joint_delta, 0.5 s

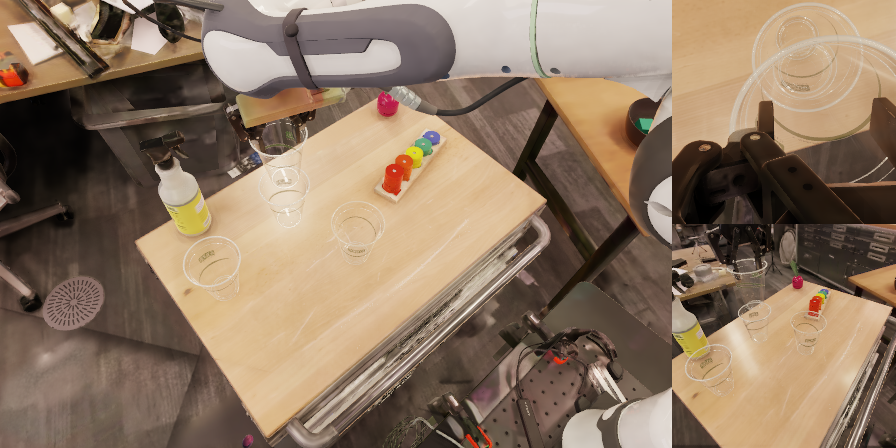R joints 8 24 5 -88 -2 112 29, 662 138 217, -2 -2 -100, 27 96 -3, 56. Camera 209 385 768, 42 -34 -84, -62 -78 0

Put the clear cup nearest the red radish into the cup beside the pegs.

R505487500476495523509500
